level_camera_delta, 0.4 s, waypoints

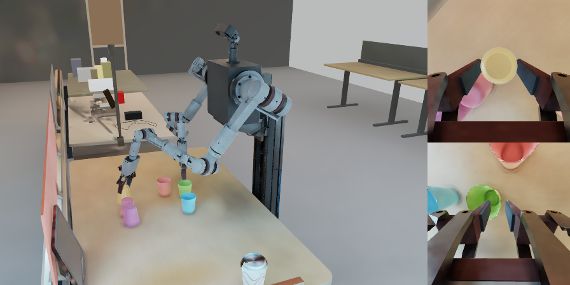R -159 849 1807, 3 99 -14, -20 15 97, 27. L -445 856 1672, -32 94 14, 39 0 92, 58. Base. Head 0 50. Camera 956, 0 34 94, 100 0 0

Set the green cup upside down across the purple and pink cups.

R498521499500500500502 L503506501501500500459 B500500500 E500499
